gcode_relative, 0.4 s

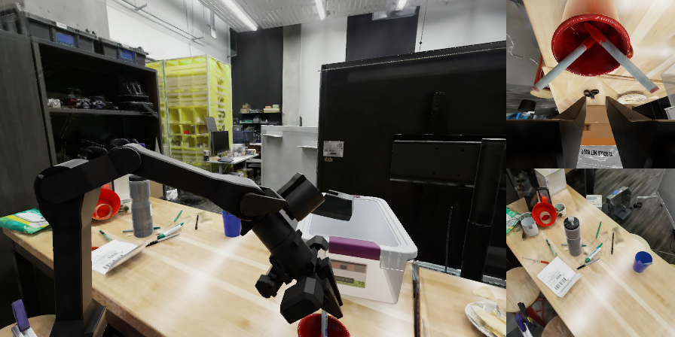R 268 -352 136, 15 -66 -73, 98 22 0, 23. Camera -113 -427 442, 83 52 -19, 53 -85 0

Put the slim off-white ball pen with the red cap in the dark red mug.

G91 G1 X-1.5 Y9.7 Z18.8 A0.0 B0.0 C0.0 S40.2
